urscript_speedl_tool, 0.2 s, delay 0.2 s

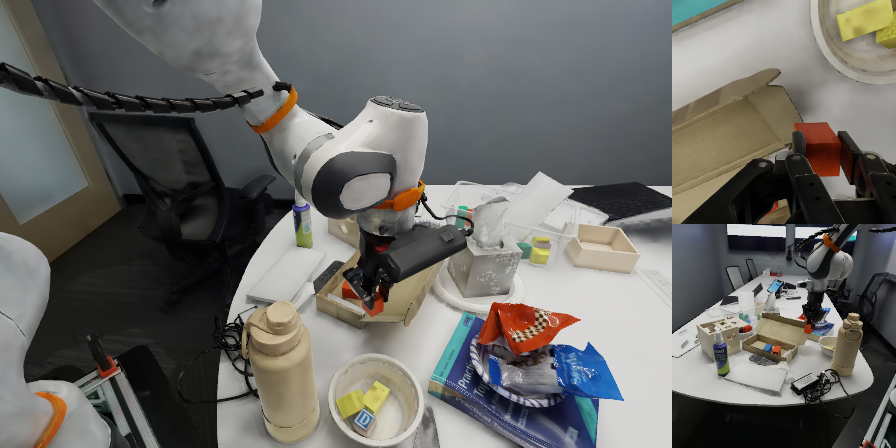R 60 434 435, -4 100 4, -84 -1 -54, 29. Camera 587, -2 53 85, 100 3 0

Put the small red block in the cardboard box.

speedl(in_tool([-0.114, -0.073, 0.012, 0.01, 0.03, 0.29]), a=5)
rq_move(255)
